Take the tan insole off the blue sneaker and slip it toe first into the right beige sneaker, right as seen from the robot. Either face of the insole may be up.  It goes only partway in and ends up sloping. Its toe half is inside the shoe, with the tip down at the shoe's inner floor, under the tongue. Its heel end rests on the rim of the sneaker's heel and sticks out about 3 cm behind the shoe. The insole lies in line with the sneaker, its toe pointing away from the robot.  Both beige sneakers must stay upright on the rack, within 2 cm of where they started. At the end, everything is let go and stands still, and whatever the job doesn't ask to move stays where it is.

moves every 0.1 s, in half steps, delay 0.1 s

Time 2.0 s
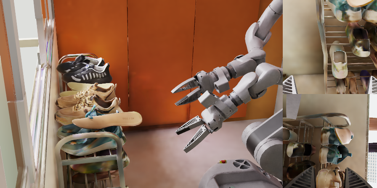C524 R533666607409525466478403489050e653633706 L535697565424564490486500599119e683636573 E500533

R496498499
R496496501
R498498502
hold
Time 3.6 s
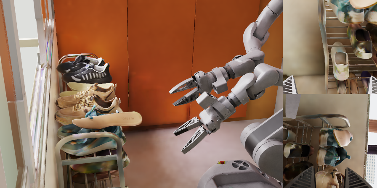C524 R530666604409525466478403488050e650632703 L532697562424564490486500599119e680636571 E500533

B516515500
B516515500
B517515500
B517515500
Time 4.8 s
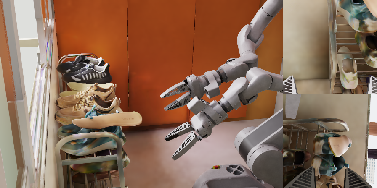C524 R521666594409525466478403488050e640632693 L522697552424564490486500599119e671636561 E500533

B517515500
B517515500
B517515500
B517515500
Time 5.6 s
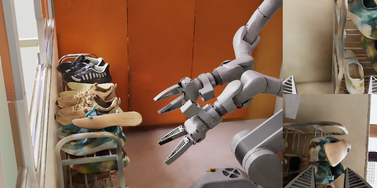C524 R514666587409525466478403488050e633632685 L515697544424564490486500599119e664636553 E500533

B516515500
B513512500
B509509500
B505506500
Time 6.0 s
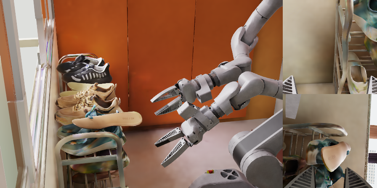C524 R511666583409525466478403488050e631632682 L512697541424564490486500599119e661636550 E500533

hold
hold
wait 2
R494504499505498507500
R488508498510496514500
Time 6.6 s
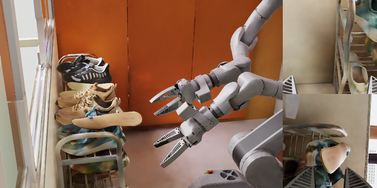C524 R510666583409524466480403486050e630632681 L512697541424564490486500599119e661636549 E500533

R478516495521494525500
R471520492528494534500
R465528491533494539500
R463528489535492541500
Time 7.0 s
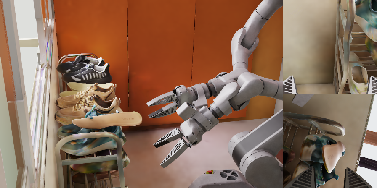C524 R505670583406509466503405468050e630632674 L512697541424564490486500599119e661636549 E500533

R460522482526494532500
R457516478517496521500
R463506479507498509500
R470502484
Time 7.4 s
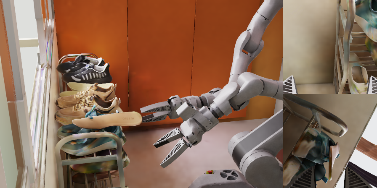C524 R497674580407498463520413455050e631630661 L512697541424564490486500599119e661636549 E500533

R480500487
R487500492
R495502495
hold
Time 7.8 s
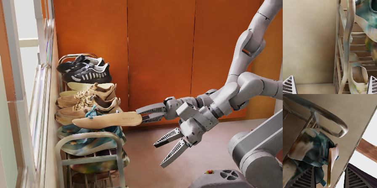C524 R494673579407498463520413455050e630628655 L512697541424564490486500599119e661636549 E500533

hold
hold
hold
hold
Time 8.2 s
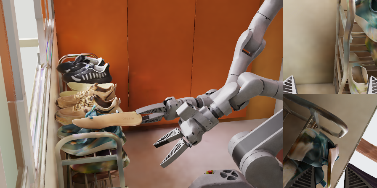C524 R494674578407498463520413455050e630628654 L512697541424564490486500599119e661636549 E500533

hold
R500502500500500500460
R500500500500500500460
R500500500500500500469
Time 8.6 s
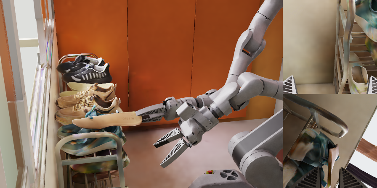C524 R494673578407498463520413455006e630628654 L512697541424564490486500599119e661636549 E500533

R500502502500500500494
R498502502
hold
hold
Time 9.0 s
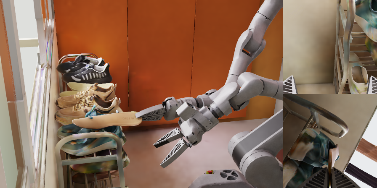C524 R494674579407498463520413455004e630628655 L512697541424564490486500599119e661636549 E500533

R504488503
R510474503
R519450511
R524432517
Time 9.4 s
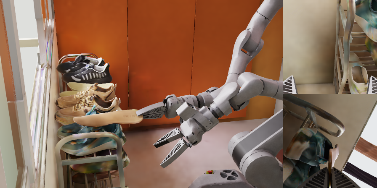C524 R496669578407499463519412456004e628629664 L512697541424564490486500599119e661636549 E500533

R526426544501502496496
R529430567499504492496
R528446593495508489496
R526464606494508487496
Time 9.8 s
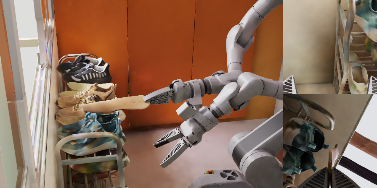C524 R503656589406504465512411457004e624628685 L512697541424564490486500599119e661636549 E500533

R527476613494508485496
R527476613496508483496e527482601
R529476613496510483496e535480596
R537494610496508481496
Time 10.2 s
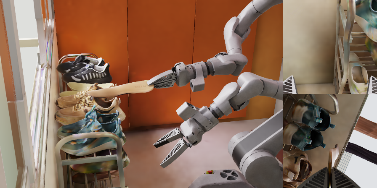C524 R508651611406514470499408461004e626623706 L512697541424564490486500599119e661636549 E500533

R535490612496508483496
R531484613494508483496
R533486613495508481496e547454583
R533486613496510481496e550448579
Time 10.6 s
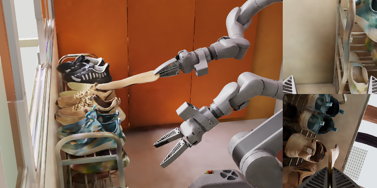C524 R513645632406523475486407466004e633614723 L512697541424564490486500599119e660636549 E500533

R544502607497508477496
R539494610497508479496
R532484605498508486496
R529488597498506486496
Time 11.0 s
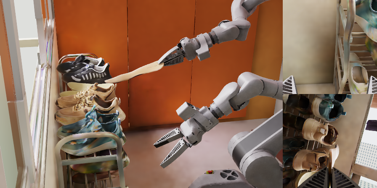C524 R520643653409536479471409471004e640600737 L512697541424564490486500599119e661636549 E500533

R525490580498506488496
R522490564501504492496e536442529
R513496540e544480514
R530536530502500488496e551498509
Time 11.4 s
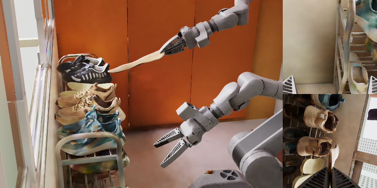C524 R520634664409536481470408474004e645587745 L512697541424564490486500599119e661636549 E500533

R535556523502500484496e540500505
R534558515502500486496e526502504
R525548507499500490496
R508518503
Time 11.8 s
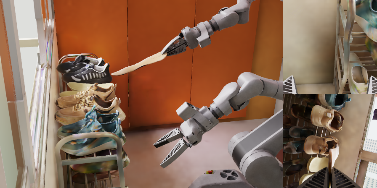C524 R524640666411541481464410474004e650586745 L512697541424564490486500599119e661636549 E500533

R504510503
R502506502
hold
hold
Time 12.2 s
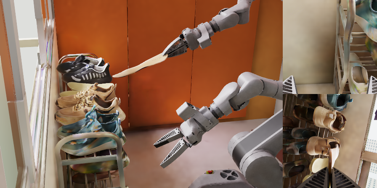C524 R524641667411542481464411474004e650586745 L512697541424564490486500599119e661636549 E500533

hold
hold
R490508499
R480514495502500498496
R455512490502500498496e494578471
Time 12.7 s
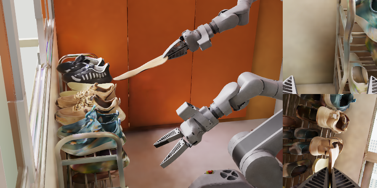C524 R525645667412544481462412473004e650589745 L512697541424564490486500599119e661636549 E500533

R436510483e487590460
R432524481498500498496
R424520480499500496496
R422510483
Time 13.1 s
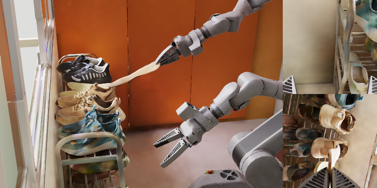C524 R514651664414547481459413472004e647603738 L512697541424564490486500599119e660636549 E500533

R424506484500500498496
R427506484
R428506482500500498496e454536451
R429508484
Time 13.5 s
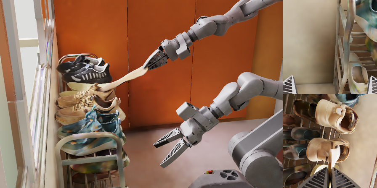C524 R499656662415550482456415471004e637611729 L512697541424564490486500599119e660636549 E500533

R434512483499500496496
R435514485499500494496
R437512487499502496496
R445512488497502495496
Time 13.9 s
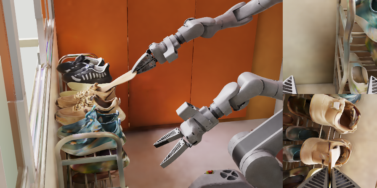C524 R486660660417553482453416472004e629615720 L512697541424564490486500599119e660636549 E500533

R451512489497500494496
R461510491497500494496
R469506492
R481504491
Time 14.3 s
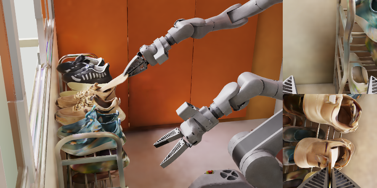C524 R479663659419556482450418473004e623616715 L512697541424564490486500599119e660636549 E500533

R487502492
R493500493
R497498495
R499498496
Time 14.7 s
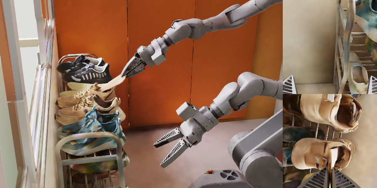C524 R477664658419556482450418474004e621616713 L512697541424564490486500599119e660636549 E500533

R499498496
hold
hold
hold
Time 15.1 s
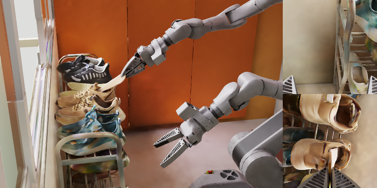C524 R477663658419556481450418474004e621616713 L512697541424564490486500599119e660636549 E500533

hold
R500500500498500498532
R500500500498500498532
R500500502500500500524
R499500504500500500505
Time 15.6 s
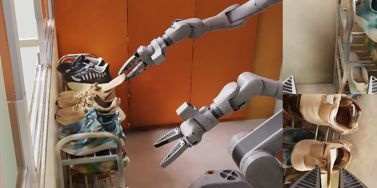C524 R477663658419556481449418474033e621616713 L512697541424564490486500599119e660636549 E500533

hold
hold
hold
R512492502
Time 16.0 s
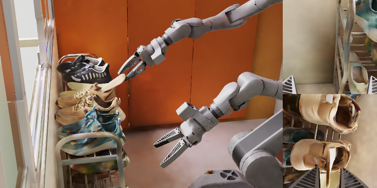C524 R477663658419556481449418474035e621616714 L512697541424564490486500599119e660636549 E500533

R525484505
R549468511500502500509
R564458517500502498509
R561464514500500498509
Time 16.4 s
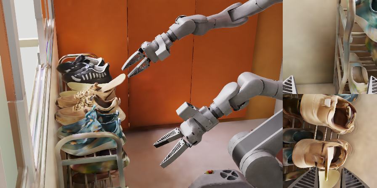C524 R485656659419555481450417475041e625614719 L512697541424564490486500599119e660636549 E500533

R551474513502500498506
R535486511502500498505
R521492507
R511500506
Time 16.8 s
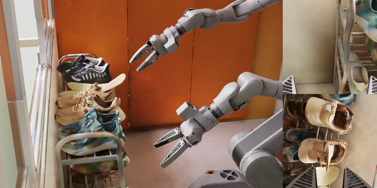C524 R492651661419556481450418474047e629612724 L512697541424564490486500599119e660636549 E500533

R506502503
hold
hold
hold
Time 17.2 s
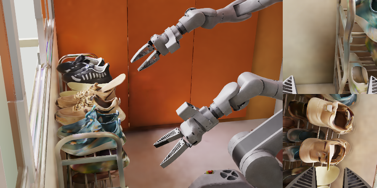C524 R493651661419556481450418474047e629611725 L512697541424564490486500599119e660636549 E500533

hold
hold
hold
hold
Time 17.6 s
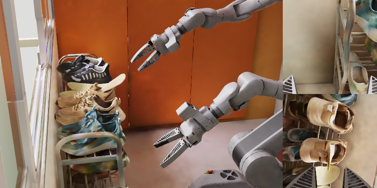C524 R493651661419556481449418474047e629611725 L512697541424564490486500599119e660636549 E500533

hold
hold
hold
hold
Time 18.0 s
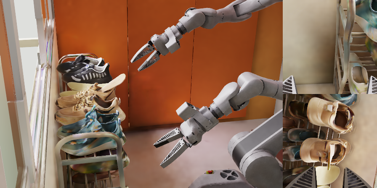C524 R493651661419556481449418474047e629611725 L512697541424564490486500599119e660636549 E500533

hold
hold
hold
hold
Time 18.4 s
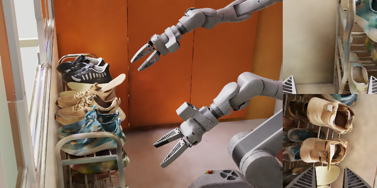C524 R493651661419556481449418474047e629611725 L512697541424564490486500599119e660636549 E500533

done
